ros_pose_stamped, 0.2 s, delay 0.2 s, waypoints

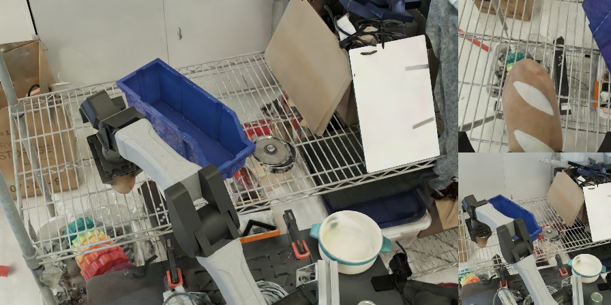R 505 223 111, 50 11 -86, 22 -98 1, 43. Camera -358 177 1116, 65 -15 -74, -22 -98 0
pose: {position: {x: 0.5047, y: 0.2227, z: 0.1110}, orientation: {x: -0.959, y: -0.107, z: -0.262, w: 0.027}}
gripper: {position: 0.0428}

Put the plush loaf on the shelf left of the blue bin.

pose: {position: {x: 0.5080, y: 0.2344, z: 0.0763}, orientation: {x: -0.953, y: -0.111, z: -0.281, w: 0.026}}
gripper: {position: 0.0000}
